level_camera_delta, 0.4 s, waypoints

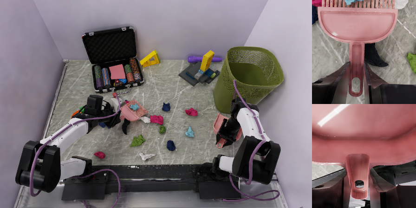R 333 867 316, -4 100 -6, 83 0 -55, 25. L -173 869 440, 55 68 48, 68 -4 -73, 21. Camera 947, 2 85 52, 100 -3 0

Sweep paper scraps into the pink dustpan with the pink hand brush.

R507496514505420501475 L461479472507533496479
